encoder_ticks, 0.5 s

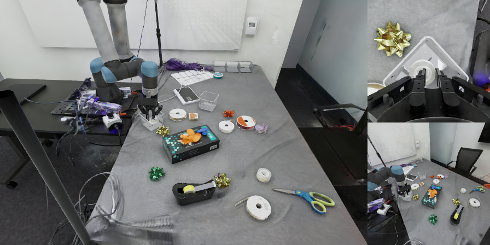R joints -230 -81 141 -146 -94 38, 311 -195 51, -10 0 -100, -99 -3 10, 19. Camera 566 -1029 683, -7 78 -62, 100 8 0
-574,1127,3651,382,975,2479,19

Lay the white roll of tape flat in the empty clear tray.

-575,1118,3647,392,974,2479,0
